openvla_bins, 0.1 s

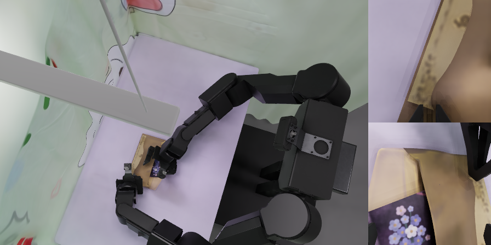R -124 188 1293, -56 57 60, -82 -49 -30, 89. L -215 224 1295, -3 -32 95, 100 -2 2, 10. Camera 1334, 0 -25 -97

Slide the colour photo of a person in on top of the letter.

124 127 128 128 128 128 228 128 128 128 128 128 128 24
